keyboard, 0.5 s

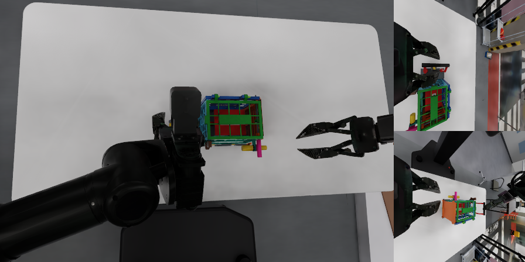R 388 658 84, -70 71 -6, -8 1 100, 26. L 61 652 142, -2 82 57, 100 -1 5, 40. Camera 843, 17 97 16, 98 -18 0

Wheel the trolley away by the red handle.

L> f4 w2 x24
